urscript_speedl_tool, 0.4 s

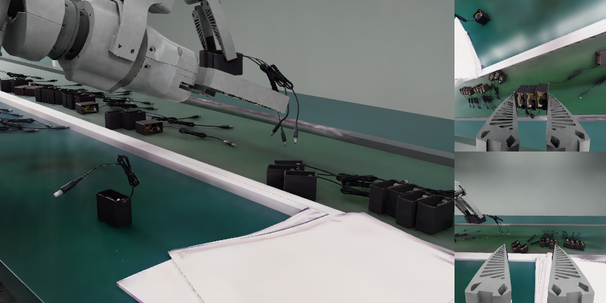R 20 120 702, 70 36 61, 66 0 -75, 119. L -11 109 1086, 33 94 -13, -34 25 91, 82. Camera 303, 0 26 96, 100 0 0

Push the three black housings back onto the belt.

speedl(in_tool([0.000, 0.000, 0.000, 0.00, 0.00, 0.00]), a=5) # right
rq_move(3) # right
speedl(in_tool([-0.101, -0.016, 0.059, -0.14, -0.12, -0.48]), a=5) # left
rq_move(114) # left
